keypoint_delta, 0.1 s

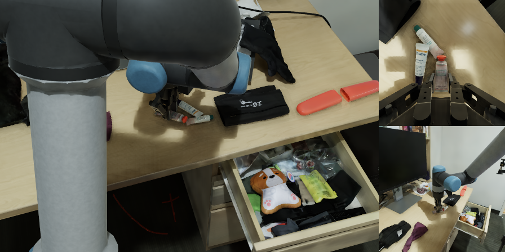R -49 821 720, 0 100 -1, -49 0 -87, 23. Camera 851, 0 78 63, 100 0 0

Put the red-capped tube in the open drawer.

R512470489490499482512499522
